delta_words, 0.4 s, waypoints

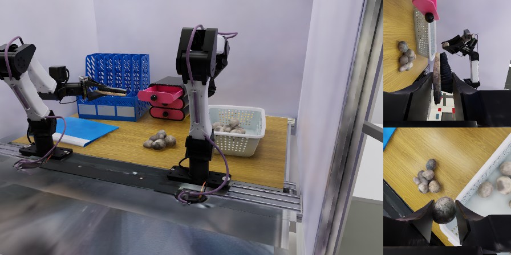R 15 297 1085, -48 70 53, 87 30 38, 36. L -370 288 1177, 96 3 29, 2 -100 2, 33. Camera 493, 0 36 93, 100 0 0

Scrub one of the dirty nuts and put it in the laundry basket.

R right 129 down 43 near 2 tipnear 12 cw 20 tipright 18 close 36 L away 1 tipaway 0 close 33
